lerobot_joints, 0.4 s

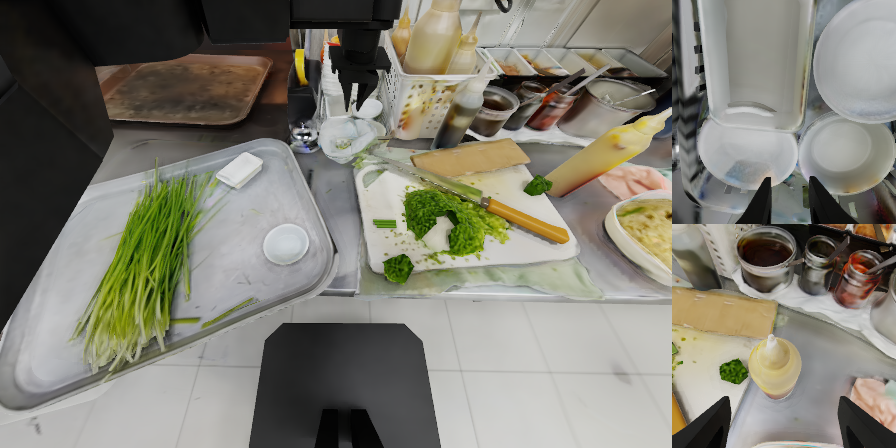R joints -85 105 80 -110 -95 18 44, 449 -449 195, 71 31 -63, 40 -92 0, 61. L joints 95 0 -102 63 112 69 -73, 659 -5 80, 5 7 -100, 14 -99 -6, 20. Torso joints 120. Base. Camera 218 27 340, 50 0 -86, 0 -100 0
{"right_j1.pos": -85.1, "right_j2.pos": 105.0, "right_j3.pos": 79.5, "right_j4.pos": -110.4, "right_j5.pos": -95.0, "right_j6.pos": 18.1, "right_j7.pos": 44.2, "right_grip.pos": 61, "left_j1.pos": 95.4, "left_j2.pos": -0.1, "left_j3.pos": -102.1, "left_j4.pos": 63.0, "left_j5.pos": 111.8, "left_j6.pos": 69.2, "left_j7.pos": -73.0, "left_grip.pos": 20, "t1.pos": 120.0, "forward.pos": 0.0, "left.pos": 0.0, "turn_left.pos": 0.0}

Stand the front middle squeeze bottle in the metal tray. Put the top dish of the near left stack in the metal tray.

{"right_j1.pos": -84.8, "right_j2.pos": 104.7, "right_j3.pos": 79.6, "right_j4.pos": -109.8, "right_j5.pos": -94.9, "right_j6.pos": 18.3, "right_j7.pos": 44.0, "right_grip.pos": 62, "left_j1.pos": 95.1, "left_j2.pos": 0.4, "left_j3.pos": -102.3, "left_j4.pos": 62.0, "left_j5.pos": 111.6, "left_j6.pos": 69.0, "left_j7.pos": -73.0, "left_grip.pos": 22, "t1.pos": 120.0, "forward.pos": -0.1, "left.pos": 0.0, "turn_left.pos": 0.0}
